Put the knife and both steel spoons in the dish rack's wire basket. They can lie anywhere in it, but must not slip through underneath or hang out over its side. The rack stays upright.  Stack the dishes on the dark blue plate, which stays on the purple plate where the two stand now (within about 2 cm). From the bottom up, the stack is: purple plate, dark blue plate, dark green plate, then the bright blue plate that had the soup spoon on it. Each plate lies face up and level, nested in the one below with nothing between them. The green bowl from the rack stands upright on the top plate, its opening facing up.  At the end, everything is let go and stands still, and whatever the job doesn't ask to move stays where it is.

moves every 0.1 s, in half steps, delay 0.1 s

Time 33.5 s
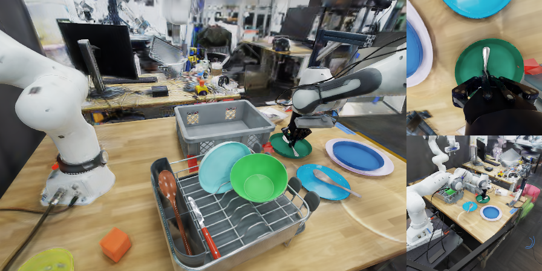C534 R607635429499600500400499497005e637524321

R500498496
R500498496
R500498496
R500498496
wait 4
R501466497
R501434497
R490404476
R481386450499496498495
R474402422
R469424407499494498495
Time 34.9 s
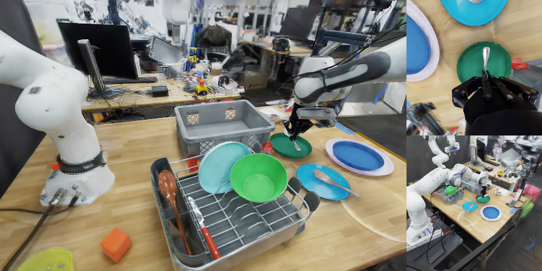C534 R605622426499600499400499495005e637512319

R471448403502494499495
R473462402
R474466403504496500495
R475466410
R473460413505498501495
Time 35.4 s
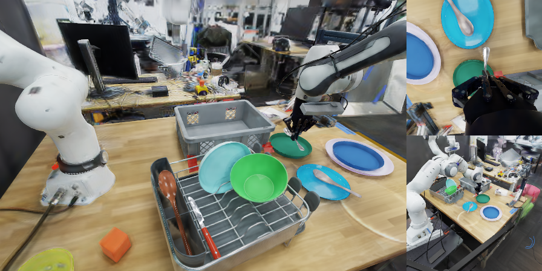C534 R597614409499600497401499489005e635492312

R471458414505500501495
R472458419507500500495
R470458420507500500495
R468456421508500502495
R468458424508500502495
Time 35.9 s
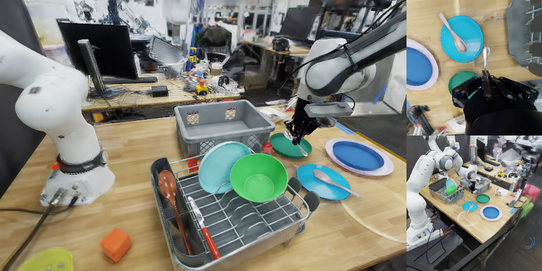C534 R591607393499600495401498484005e635479304

R468458424508500502495
R468456424508500502495
R468458428508500502495
R467456426508500502495
R465456428509500504495
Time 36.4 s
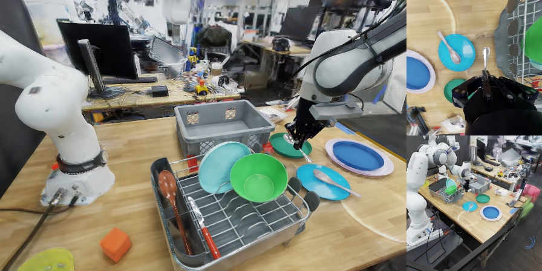C534 R585601378499600495402498479005e634469295

R464458430509500504495
R462458430509500504495
R459458429508502505495
R458458434508502505495
R452462436508500505495
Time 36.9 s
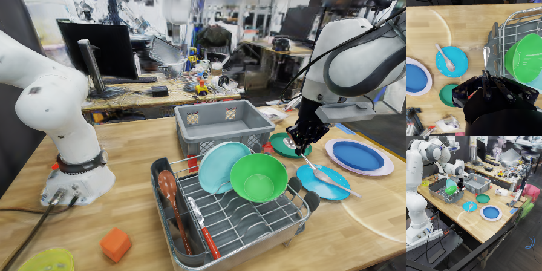C534 R578594362498600495403497475005e635462285

R447464436509500504495
R445468440509500504495
R437472443509500506495
R432476446509500506495
R430478451509500506495
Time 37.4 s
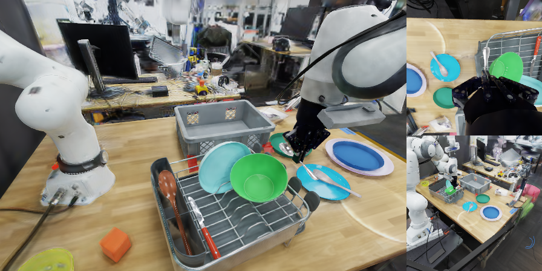C534 R569590348498600495405497471005e634458277

R424484455509500506495
R417488457509500506495
R416490462506500506495
R410496468506500506495
R406500473506500506495
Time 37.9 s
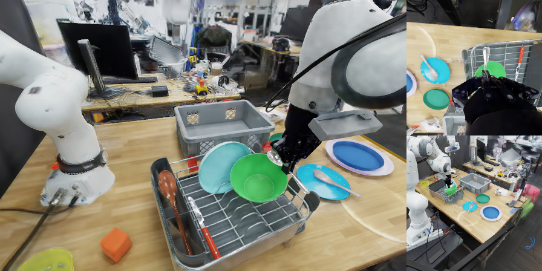C534 R555588335497600495406496466005e631457274

R401502480506500506495
R395508485506500506495
R389516488506500506495
R390520492508500505495
R387522492508500505495
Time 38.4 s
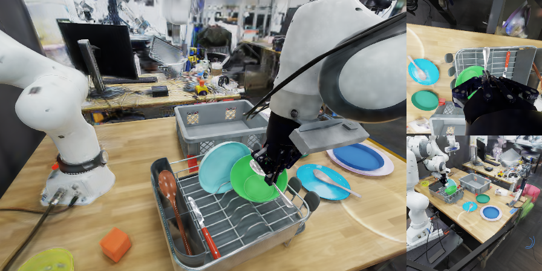C534 R543588327496600495407494463005e627458273

R385522493506500506495
R389522495506500506495
R412518505505502504495
R421516508505502504495
R429514510507502503495
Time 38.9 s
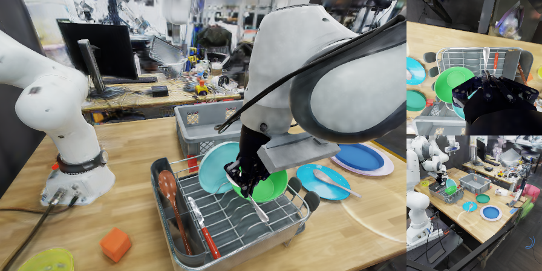C534 R528591321495600495409493459005e620463275

R434512510505502501495
R437510508505502501495
R444510508
R451508511
R456508513
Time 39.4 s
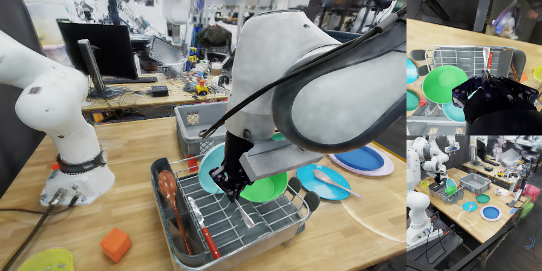C534 R522592319494600495410493458005e617465276

R459508513
R458508512
R461508512504504500495
R464506515
R470506516
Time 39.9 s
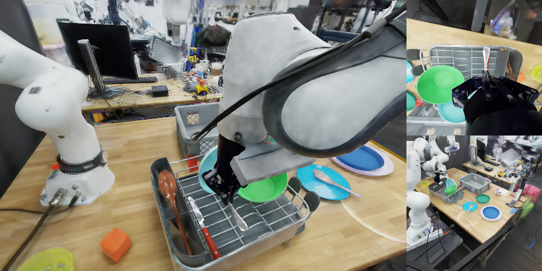C534 R519593318494600495410493457005e615466277

R474504518504504500495
R476504519504504500495
R476504519504504500495
R476504519504504500495
R479504515
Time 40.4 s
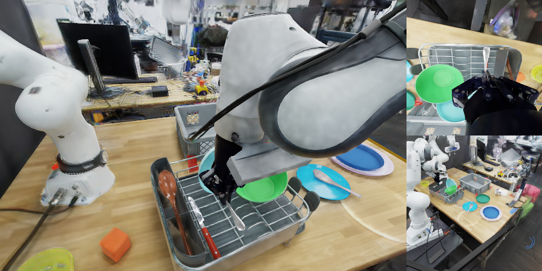C534 R517593319494600496410493458005e614468278

R485506509
R491504505
hold
hold
R505496501
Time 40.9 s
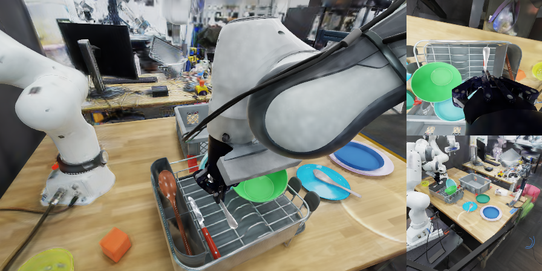C534 R515594320494600497409493459005e612469279

R505496501
R504496500
R504496500
R503496498
R503496498
R504496500
R504496500
R503524498
R503554498
R501582497
R495602499
R488586500
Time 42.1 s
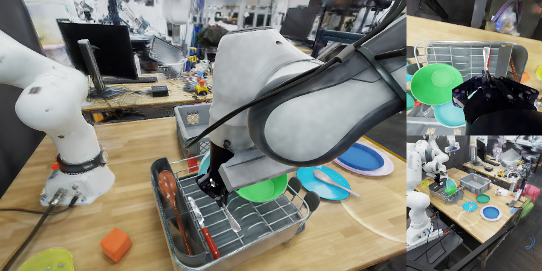C534 R517602319497600497409496458005e610472280

R485582502500502507495
R483570503500502507495
R482564504502502508495
R482550504501502506495
R482546504501502506495
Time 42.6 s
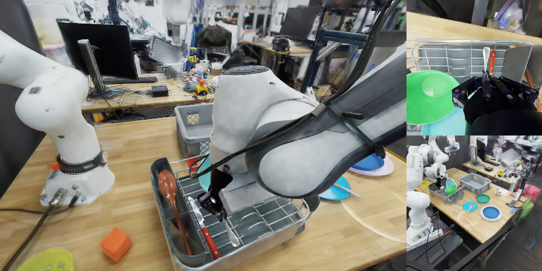C534 R518612319497600496409495458005e607477282

R480542505501502506495
R478540506501502506495
R478538506501502506495
R480538505501502506495
R480536505502500508495
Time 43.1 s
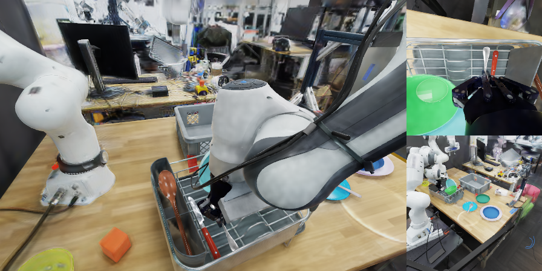C534 R518616319497600496409495458005e606479283

R480536505502500508495
R480532505501502506495
R482526504501502506495
R480522505501502506495
R480518505501502506495
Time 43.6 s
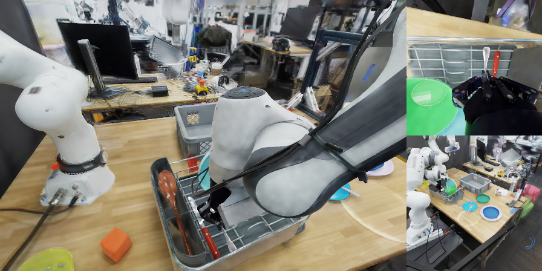C534 R518619319496600496409495458005e604481284

R483516506501502506495
R483516506501502506515
R483516506501502506515
R486516504500502504514
R489512502499500503505
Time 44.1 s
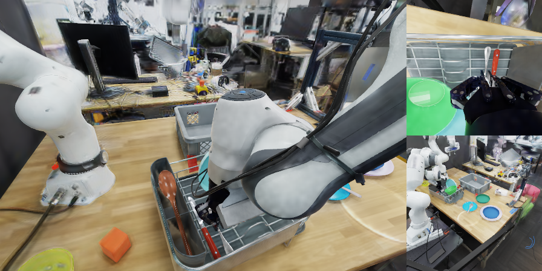C534 R516620320495600497409494459021e604482284

R494508501
R496502500
hold
R501496497
R501496497
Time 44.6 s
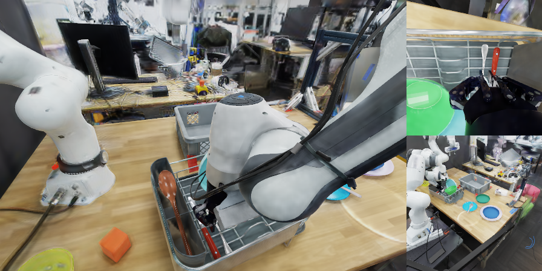C534 R515621320494600497409493459021e603483285

R502496496
R502496496
R502496496
R503496498
R504496500
R504498500
R504498500
R504498500
R504498500
R504498500
R504498500
R503498498
R503498498
R503498498
R503498498
R503466498
R504432500
R509394499
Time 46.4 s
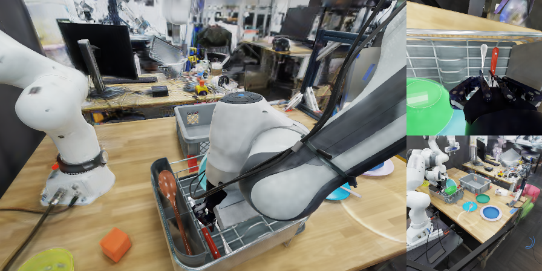C534 R514617320493600497409493458021e606479284

R516366500
R545364505
R572376510499498498500
R595414514
R606448517499496498500
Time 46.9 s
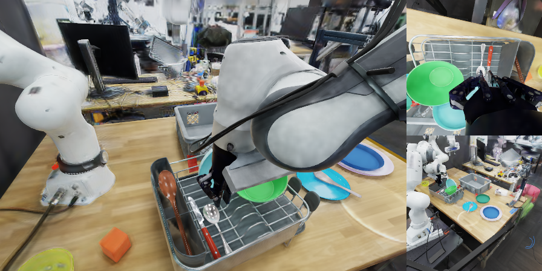C534 R521596324494600499410494457021e614469280

R603474515497494499500
R597486513497494499504
R591488515497494502500
R584488514
R581486518500496504500
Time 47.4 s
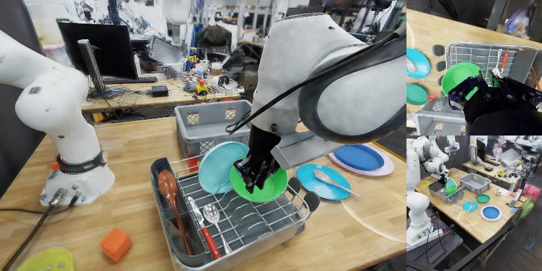C534 R543593329498600497412497453025e625461276

R581486521500496504500
R577486523500496504500
R577488526501496506500
R577492530501496506500
R575496531503496505500
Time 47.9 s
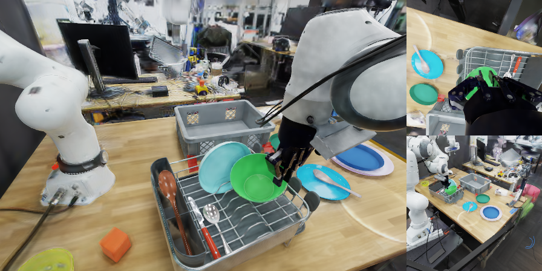C534 R558592333499600497414497449025e631457274

R577500535503496505506
R577504538504496507506
R573506540504496507500
R573512542504496507500
R571516543503496505500
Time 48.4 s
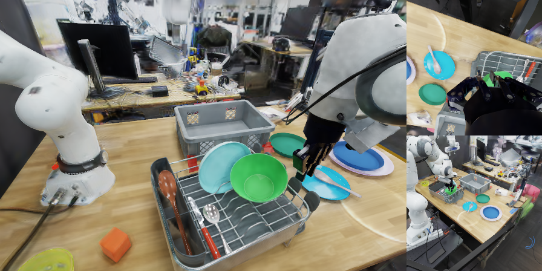C534 R575593340500600497416498446031e636455273

R567518544503496505500
R566524547503496505500
R563528550503496505500
R560532552503496505500
R559540555503494505505
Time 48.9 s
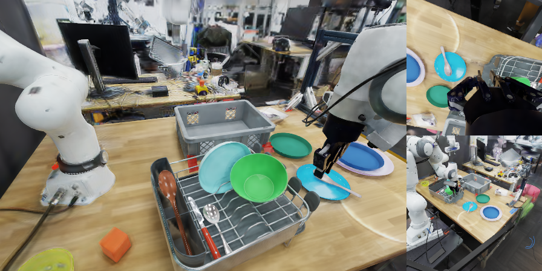C534 R592598347500600497418499442031e640455276

R557548559503494505505
R555552560505494504500
R556554562505496504500
R557556563505494504500
R558554565504494502500
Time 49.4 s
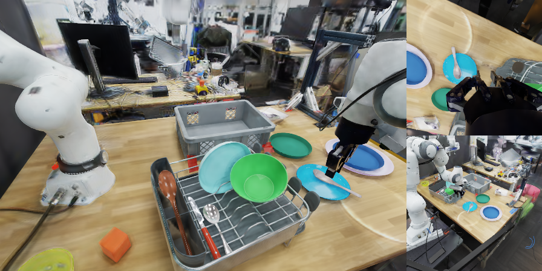C534 R605605354500600497421498439036e643458282

R561554568505494501500
R558554572505494501500
R554552573505494501500
R536542563505496501500
R528538558505496501504
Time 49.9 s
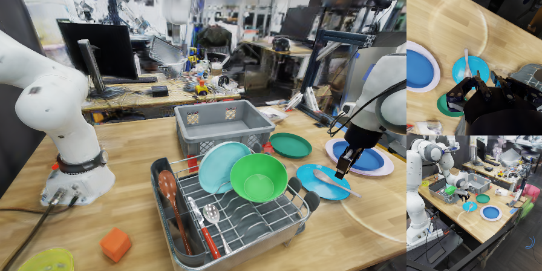C534 R617612361500600497423498437036e645461288

R523534554505496501500
R521532550505496501500
R520530549505498501500
R519528547505498501500
R515526544505498501500
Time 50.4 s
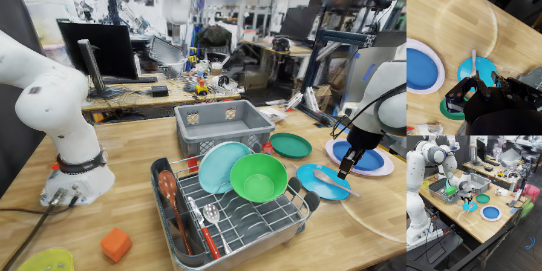C534 R622615364500600497424498435040e646464292

R512524542505498501500
R511522540505498501500
R511522540505498501500
R511522540505500501500
R507518538507500500500
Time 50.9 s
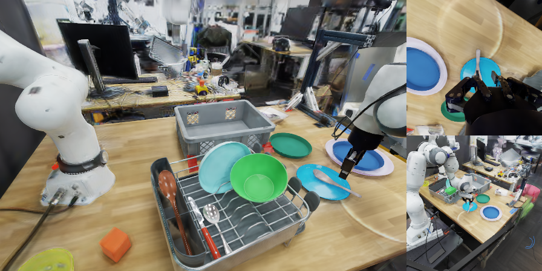C534 R625617366500600497424498435040e647465294

R503516536507500500500
R500514531505500501500
R497514530
R497514530
R500512526
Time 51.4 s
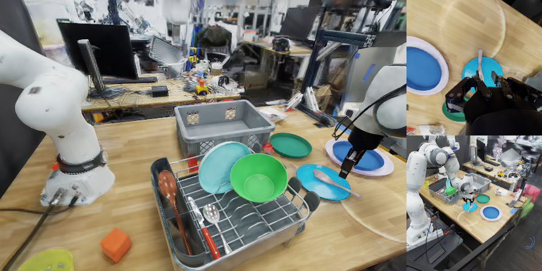C534 R625618368500600499424499435040e647466295

R499510517
R499506510
R498502504
hold
R498496497
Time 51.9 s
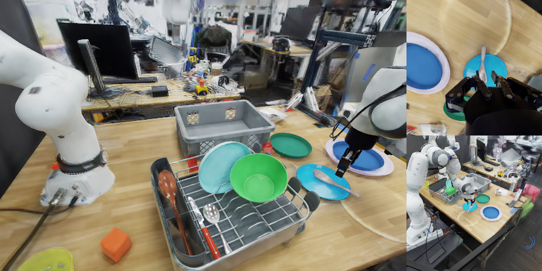C534 R625620370500600499424499435040e647468297

R500496496
R500496496
R501496497
R502496496
R502496496
R502496496
R500496496
R500496496
R507518489
R513536483
R514538484
R511548487
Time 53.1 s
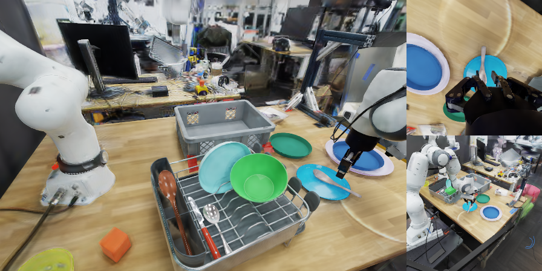C534 R626621369500600500424500435040e647469298

R507550493
R504552495
R503548498
R502542499
R501538502
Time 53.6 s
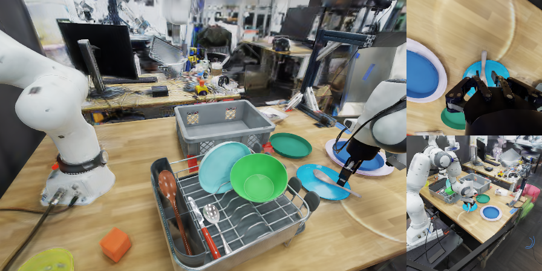C534 R627628367500600499424499435040e647471301

R500534504
R500530507
R498530508
R498530508
R497528511
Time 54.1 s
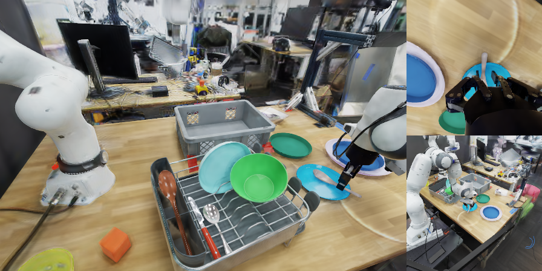C534 R628631366500600499424499435040e646473302

R497524511
R497520511
R497516511
R497516511
R498514508
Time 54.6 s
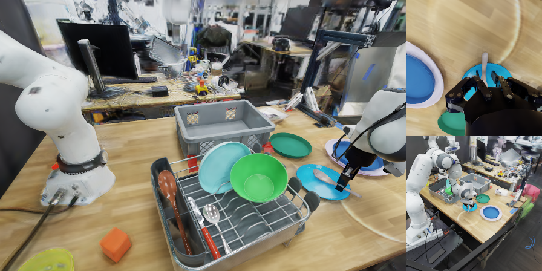C534 R628633367500600499424499435040e646475304

R499512505
R499506503
R499502503500500500460
R500498500500500500461
R500496500500500500463
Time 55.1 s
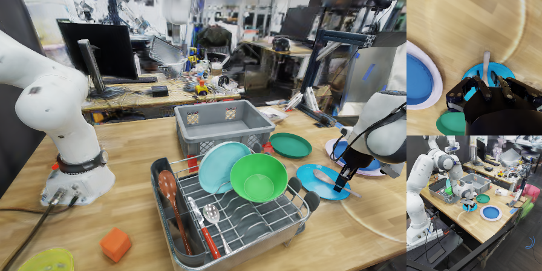C534 R627634368500600500425499434027e646476305

R501496497500500500473
R501496497500500500483
R501496497500500500487
R501496497500502500487
R501496497500502500487
R501496497
R501496497
R501496497
R501496497
R501496497
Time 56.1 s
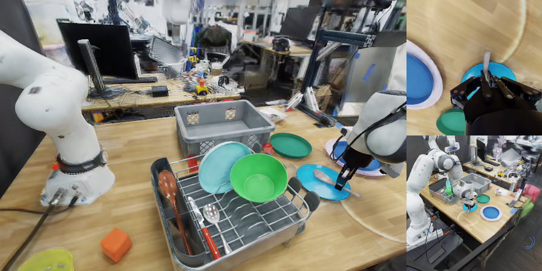C534 R627634368500600500425500434013e646476305

R501496497
R501496497
R501496497
R501496497
R501498497
hold
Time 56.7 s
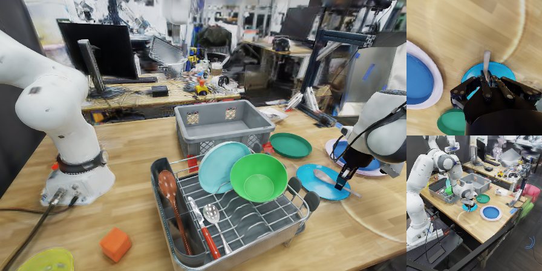C534 R627634368500600500424500435013e646476304

hold
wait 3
R500468500
R500438500
R480406491
R461384479497504499490
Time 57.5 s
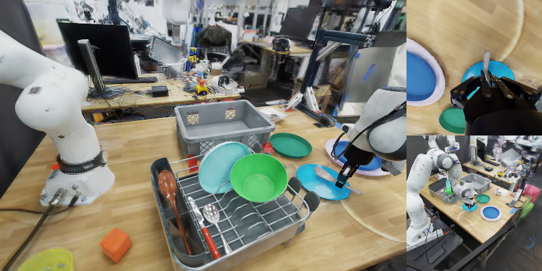C534 R627627369500600502424501435013e645471300

R429386461496506500490
R405398448496510500490
R399418442496510500490
R405436443495510499490
R420450450495510499490
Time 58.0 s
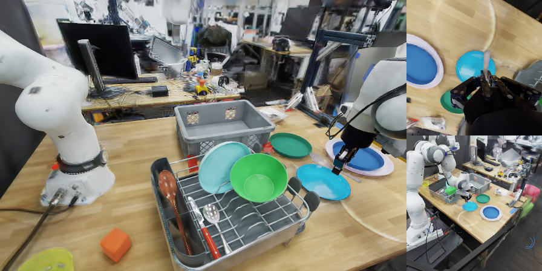C534 R612611363500600502422501438013e643462289

R427454458493510500490
R429452461494510501490
R431454464496510500490
R426450463496510500490
R422450461495510499490
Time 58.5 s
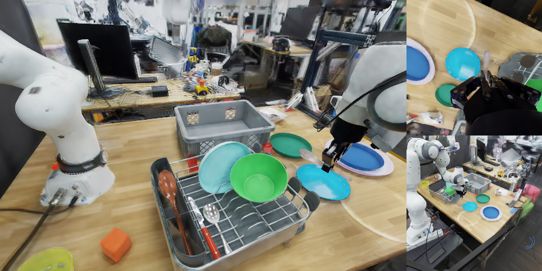C534 R598603357500600502418501443013e640458281

R423450462495508499490
R420452465495508499490
R418454466496510500490
R419458467494510501490
R415464465494510501490
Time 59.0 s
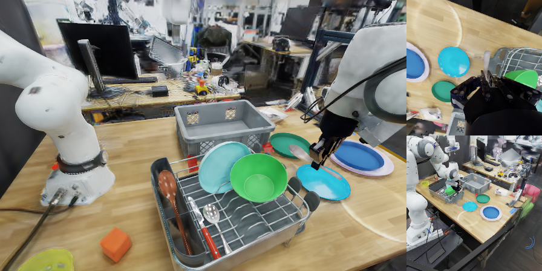C534 R583594350500600503415501447013e637455275

R411466465493510500490
R412470467495508499490
R408476465495508499490
R407480463495508499490
R413486464495508499490
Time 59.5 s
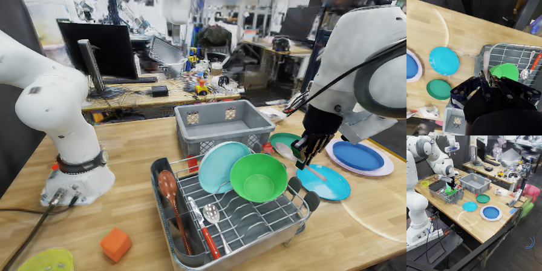C534 R567589343499600502412500452013e634455272

R411492465495510499490
R407500467493510497490
R409506469493508497490
R404516469493508497490
R404522469495508496490
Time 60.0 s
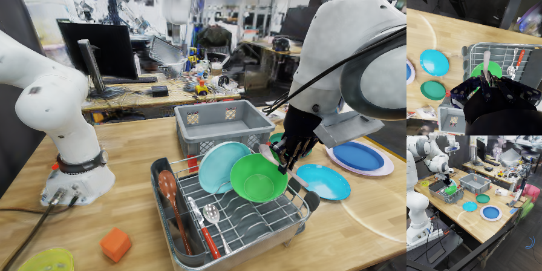C534 R554587336498600502410499457013e630456271

R408526472495508496490
R407528470495506496490
R407528470495506496490
R411528473495506496490
R431524483495506496490
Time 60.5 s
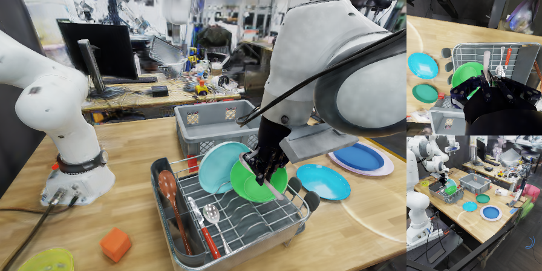C534 R537590328498600502408498462013e624460273

R439522488496504493490
R448520492496504493490
R450518491497504495490
R453518491497502495490
R460518492497502495490
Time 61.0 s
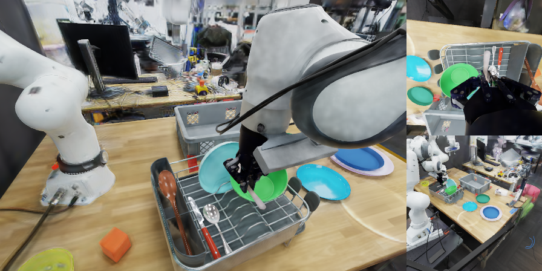C534 R530591325498600502407499464013e619462274

R466516495497502495490
R469516495497502495490
R470516497497500495490
R470516497497500495490
R473516498497500495490
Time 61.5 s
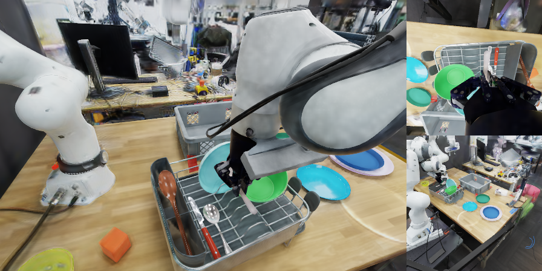C534 R526592323498600501406499465013e617464275

R478514499497500495490
R482514502497500495490
R488512503497500495490
R489512505497500495490
R490512504497500495490
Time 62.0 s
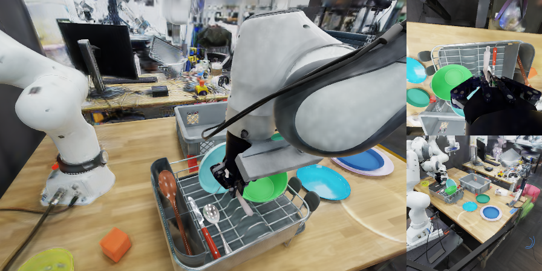C534 R525592323498600501406498465013e616465275

R490512504497500495490
R488512503
R489508502
R493506500
hold
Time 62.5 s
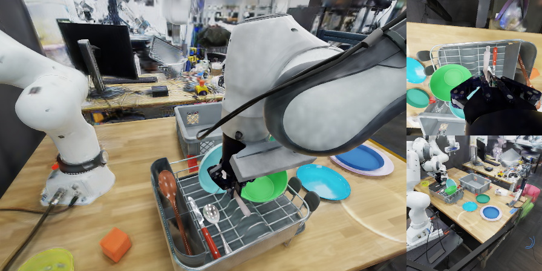C534 R524594323500600500406500465013e614467276

hold
R502496499
R502494499
R503496498
R504496500
R504496500
R504496500
R504496500
R504496500
R507524493
R510550489
R509578488
R504596491
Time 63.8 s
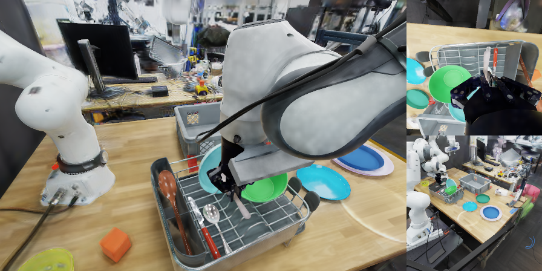C534 R525597322502600499406502465013e613468277

R495580496
R491578501
R487568506
R486562508503500505490
R486552508503500505490
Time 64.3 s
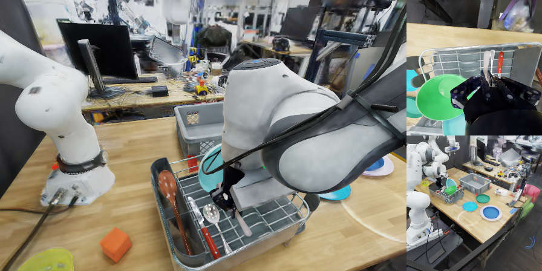C534 R526609320502600498406502465013e610472280

R485548509503500505490
R485542509503500505490
R483538510503500505490
R483538510503500505490
R481534511503500505490
